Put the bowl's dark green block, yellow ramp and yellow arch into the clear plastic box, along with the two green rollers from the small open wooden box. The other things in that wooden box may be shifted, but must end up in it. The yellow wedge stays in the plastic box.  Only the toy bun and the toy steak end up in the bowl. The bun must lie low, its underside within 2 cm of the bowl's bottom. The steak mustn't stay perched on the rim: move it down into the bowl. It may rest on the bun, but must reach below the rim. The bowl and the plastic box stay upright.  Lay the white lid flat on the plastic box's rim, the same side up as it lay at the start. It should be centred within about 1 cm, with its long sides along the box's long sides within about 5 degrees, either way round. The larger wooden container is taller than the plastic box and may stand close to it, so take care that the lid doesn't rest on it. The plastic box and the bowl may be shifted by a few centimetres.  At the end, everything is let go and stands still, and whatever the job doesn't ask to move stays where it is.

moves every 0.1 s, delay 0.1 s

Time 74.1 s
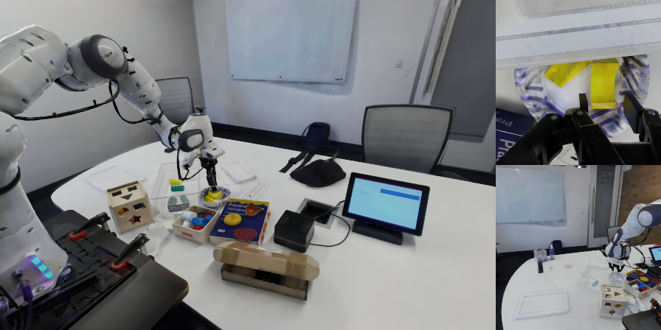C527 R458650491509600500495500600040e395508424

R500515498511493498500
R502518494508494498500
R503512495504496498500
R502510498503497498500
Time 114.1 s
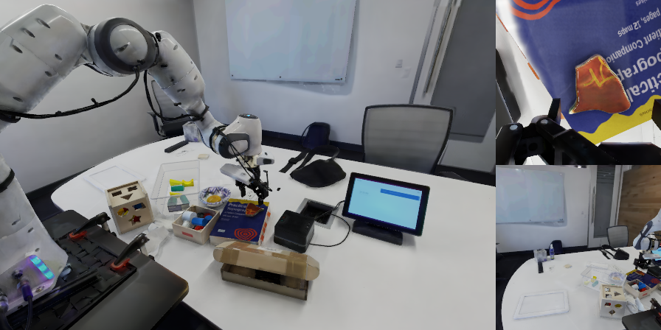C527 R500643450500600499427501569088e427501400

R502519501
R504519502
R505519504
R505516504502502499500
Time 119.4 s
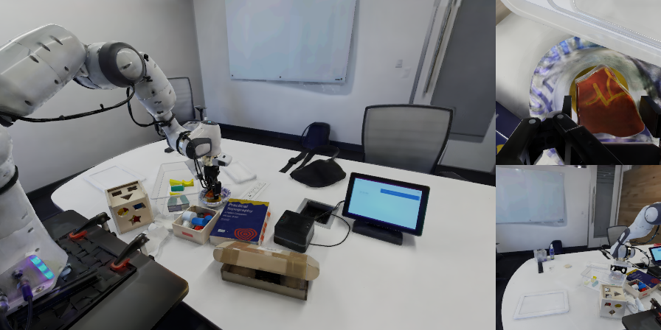C527 R455657485494600502452495588068e409510418

R500498501
R501498501
hold
R501499499499500499518
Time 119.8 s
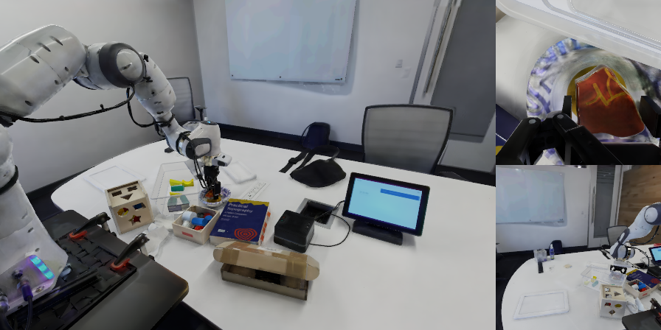C527 R455657486494600502453495588068e409510418

R501499498499500499518
R501500498500500500518
R501500498500500500511
hold
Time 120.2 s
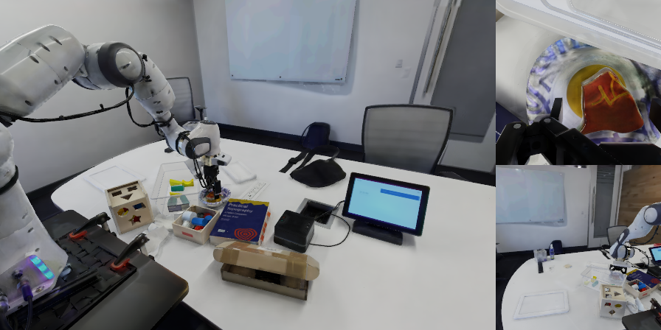C527 R455657486495600502453496588084e408510419

hold
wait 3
R496489496
R493478493
R488458496
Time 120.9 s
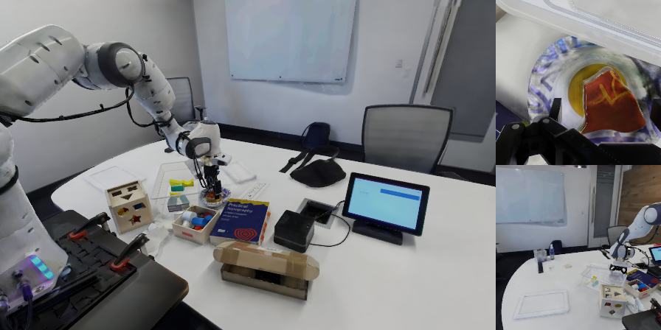C527 R456657486495600502453496588086e408509419

R483439499
R474425504500493500500
R466419505499487500500
R454423505499481500500
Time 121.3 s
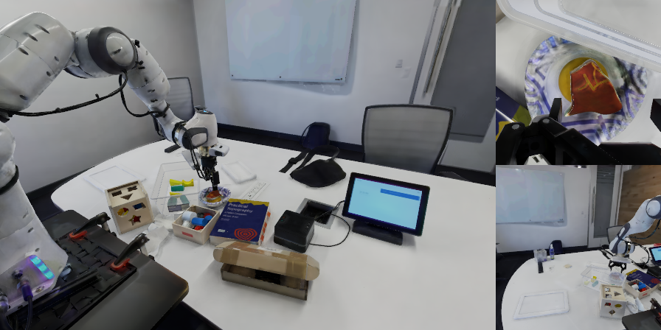C527 R453644490496600504451494587086e404500417

R447429503498476499500
R446445498498475499500
R448457496498477499500
R451467494498478499500
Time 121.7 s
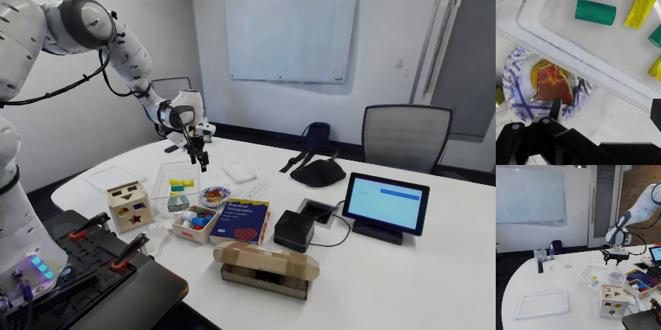C527 R439626496497600505435494576086e396487413

R466477492498484499500
R466480493498484499500
R463481495498483499500
R457480498499481498500
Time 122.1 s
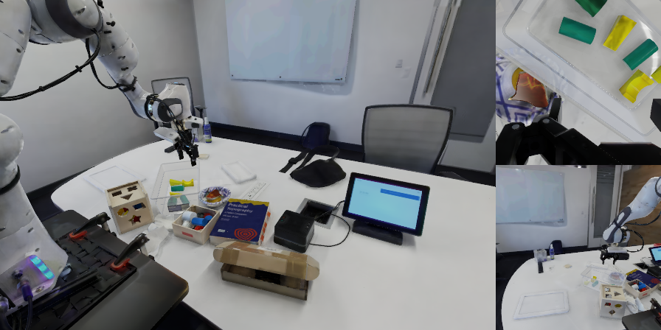C527 R428620497497600504424495565086e391481411

R465483497499485499500
R463484497499484499500
R462485498500483498500
R458486499500481498500
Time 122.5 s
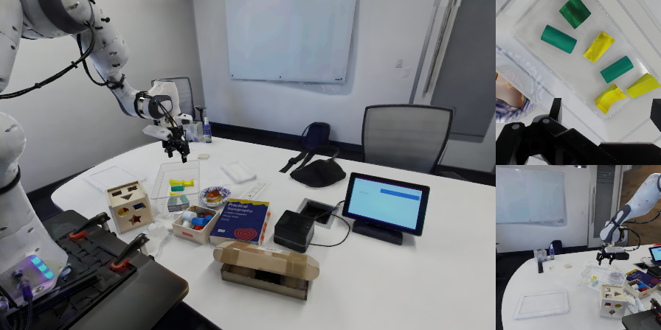C527 R418618499497600504417495556086e388479410

R466488498500485498500
R464489499500485498462
R463491499500483497462
R458491501501481497466
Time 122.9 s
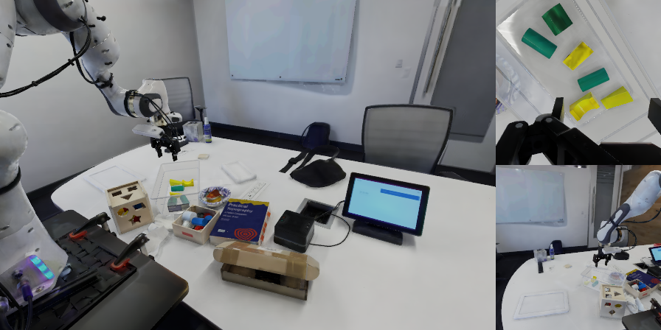C527 R405616500497600503410496543077e383477410

R467492500501485498476
R466493500501485498487
R465494500501483497500
R460495501501481497500
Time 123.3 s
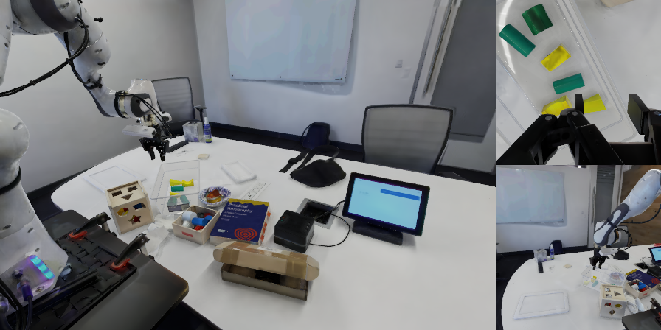C527 R394616502498600503405497532048e380477410

R468495500501485497500
R466497501501485498500
R465499502501484497500
R460501504501481497500
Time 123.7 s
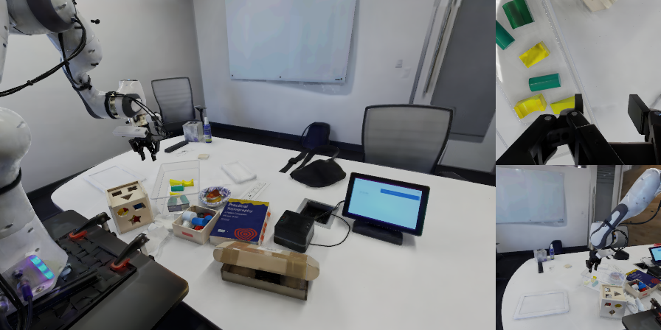C527 R383617503499600504402498519048e376477410

R469501503501485498500
R466505505501484498500
R466508507501483497500
R461510509501482497500
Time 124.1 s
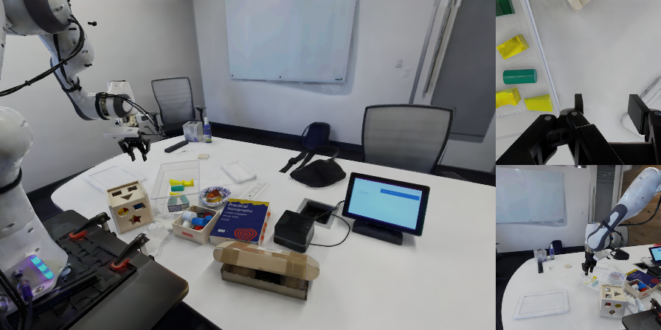C527 R372617504499600504400499506048e373477411

R469508509501485498500
R466510512501485498500
R466511513501483497500
R461513515501481497500
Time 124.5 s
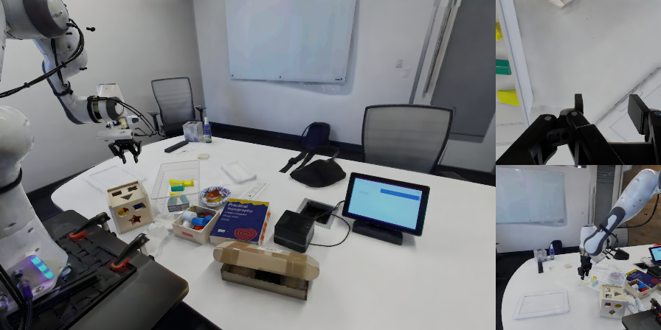C527 R360620504500600504400501491048e368479413

R469510513501485498500
R467512514501485498500
R466513514501484497500
R461515516501482497500
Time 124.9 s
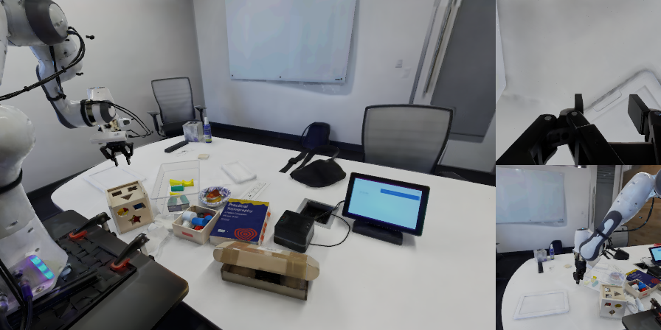C527 R349623506501600504403502478048e365483415

R469512513501485498500
R467514514500485498500
R467516515500483497500
R462518516500482497500
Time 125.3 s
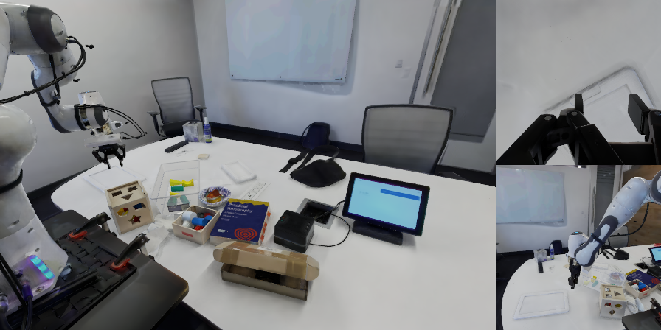C527 R338627508501600505406503465048e360488417

R470514513500485497500
R469517513500485497500
R468518514499484496500
R464520516499482496500
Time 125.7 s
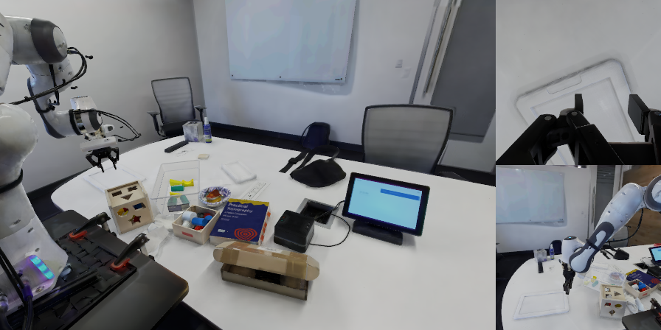C527 R329631510502600506411504454048e357493420

R471516514499485497500
R470519515500485497500
R470522516500484497500
R470524517500483497500
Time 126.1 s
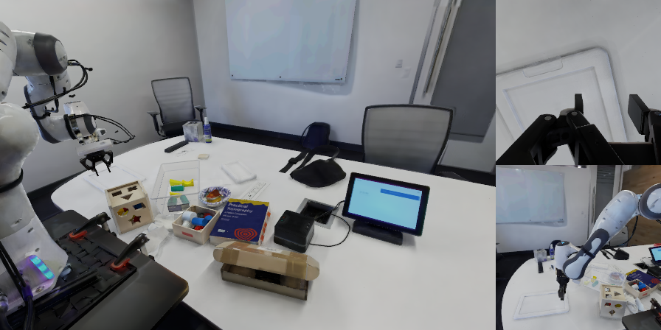C527 R319637512503600506418506443048e352500422

R474521516499486497500
R479521515499487497500
R484519515500488497500
R488517514500489497500
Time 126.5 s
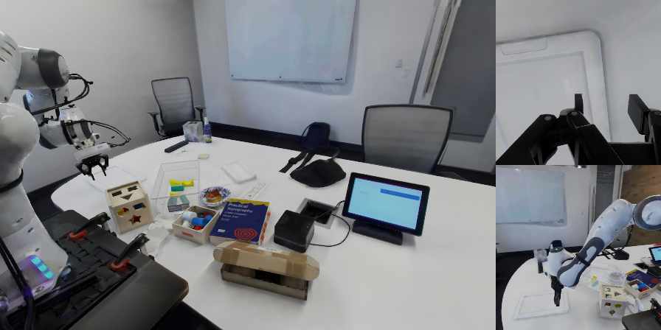C527 R311643514503600506426506433048e349508424

R490515513500491497500
R492512512500492497500
R493510511500493498500
R494508510500493498500
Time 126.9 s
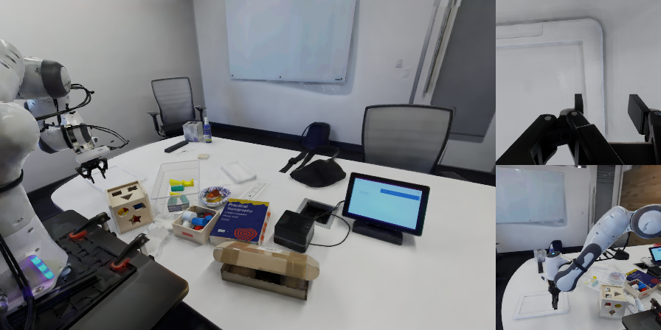C527 R307649516504600506432507427048e347516425

R495507509500493498500
R495507508500493498500
R495506508500494498500
R496503507500495498500
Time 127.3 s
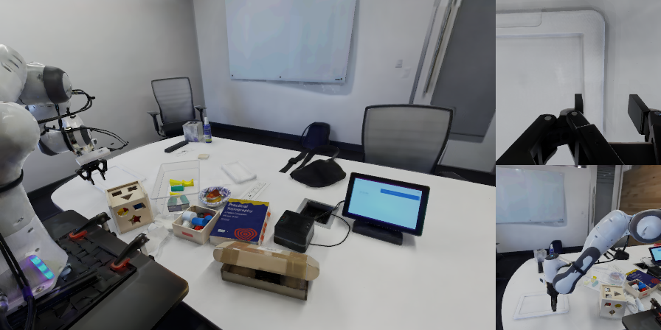C527 R306651517504600507435508424048e346519425

R498501506500496498500
R500499506500497498500
R501498505500497498500
R501498505500497498500
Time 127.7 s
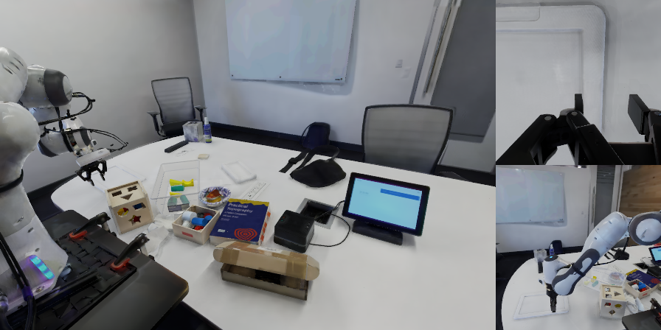C527 R305652518504600507436508424048e346521425

R501498505500497498500
R500498504
R500499503
hold
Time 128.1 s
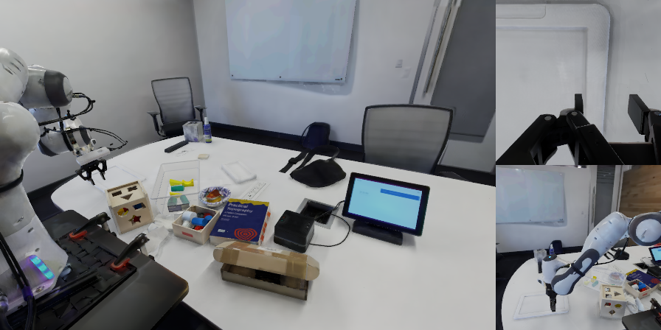C527 R305652519506600507438509422048e346522425

hold
hold
hold
hold
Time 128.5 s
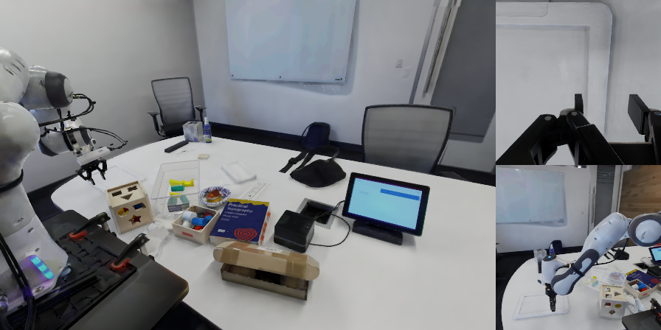C527 R305652519506600507438509422048e346522425

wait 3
R500507501
R501514502
R501520504
R501523505
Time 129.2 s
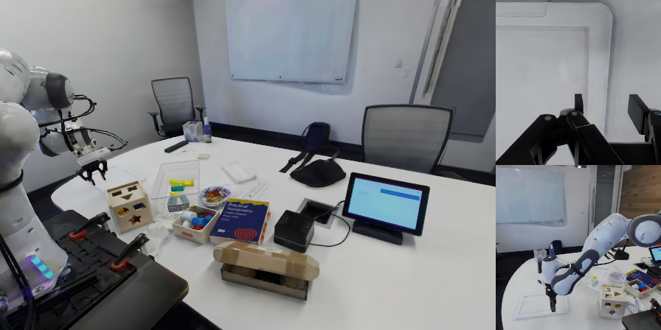C527 R305653519505600507438509422048e346524426

R501520505
R500517505
R500514505
R500511505
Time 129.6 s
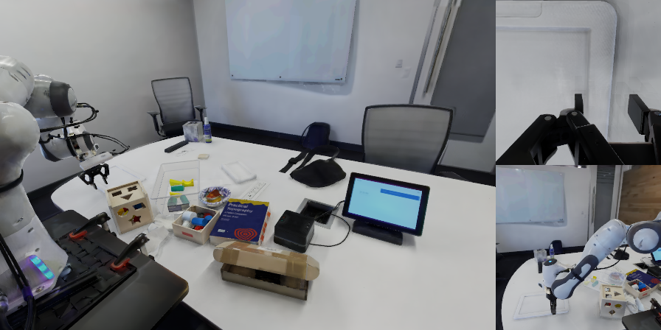C527 R306659519505600506438508422048e346529426

R500509505
R500509503
R500509502
R500510501
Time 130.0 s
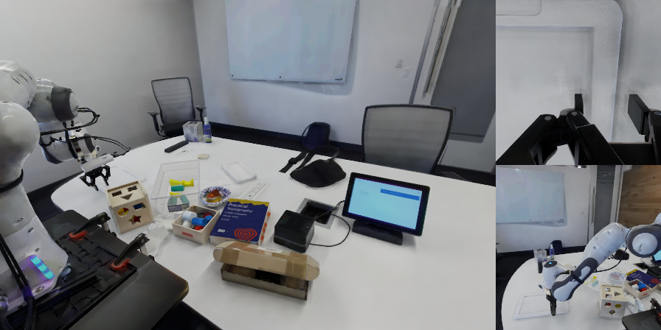C527 R306662520505600507438508422048e346532426

R499508501
R499505501
R499502502
R499501502
